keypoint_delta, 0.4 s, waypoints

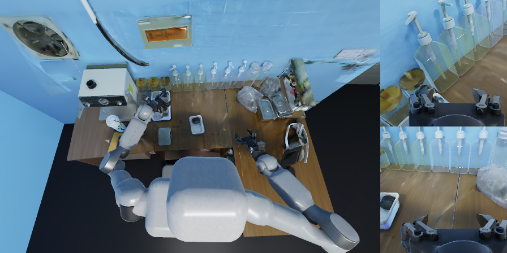R 339 1064 368, -20 58 79, 97 0 24, 89. L -172 1110 657, 38 55 74, 76 28 -59, 74. Camera 1276, 0 94 35, 100 0 0

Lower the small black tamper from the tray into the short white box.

L482508536473478552422529480
